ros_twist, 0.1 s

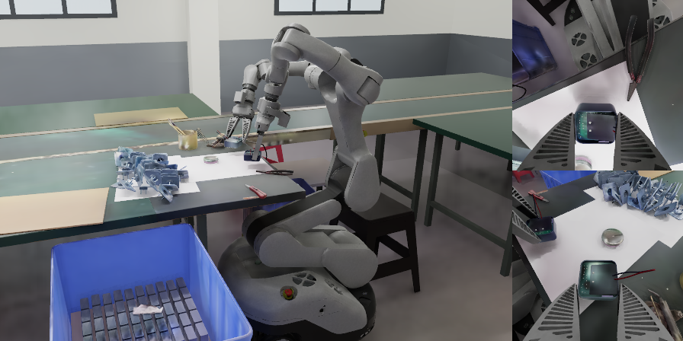R 288 -397 64, 41 45 -80, 74 -67 1, 70. L 272 -172 60, 23 -12 -97, 42 91 -1, 72. Camera 921 1627 682, -32 -88 -34, -94 34 0

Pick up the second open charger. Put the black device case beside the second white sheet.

right_twist: {linear: {x: 0.004, y: -0.004, z: -0.003}, angular: {x: 0.00, y: 0.00, z: 0.00}}
right_gripper: {position: 0.055}
left_twist: {linear: {x: -0.003, y: 0.002, z: -0.012}, angular: {x: 0.00, y: 0.00, z: 0.00}}
left_gripper: {position: 0.055}
